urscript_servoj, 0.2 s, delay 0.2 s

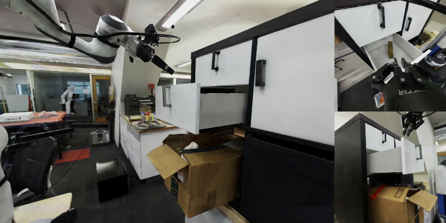R joints 12 -20 9 -117 -47 124 -106, 573 88 626, 67 -44 -59, -56 -83 -2, 22. Camera 256 -471 533, 47 87 -14, 88 -47 0
servoj([0.2157, -0.3531, 0.1510, -2.0456, -0.8263, 2.1582, -1.8496])
rq_move(191)

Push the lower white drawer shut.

servoj([0.3120, -0.6222, 0.0454, -2.4422, -0.7730, 2.3848, -1.9949])
rq_move(255)
